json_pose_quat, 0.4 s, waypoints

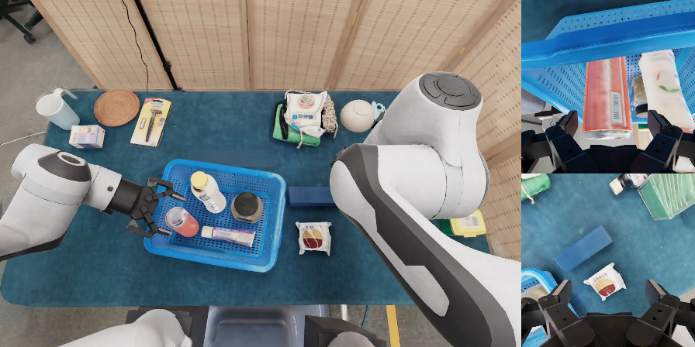R 390 -197 243, -2 1 -100, -47 -88 0, 84. L 300 231 135, -12 -78 -61, 99 -17 2, 80. Camera 163 -5 839, 36 4 -93, 11 -99 0
{"right": {"position": [0.390, -0.197, 0.243], "rotation": [0.003, -0.970, 0.242, 0.011], "gripper": 0.084}, "left": {"position": [0.300, 0.231, 0.135], "rotation": [0.289, 0.689, 0.577, -0.330], "gripper": 0.080}}

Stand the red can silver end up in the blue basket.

{"right": {"gripper": 0.085}, "left": {"position": [0.307, 0.282, 0.196], "rotation": [0.288, 0.689, 0.577, -0.332]}}
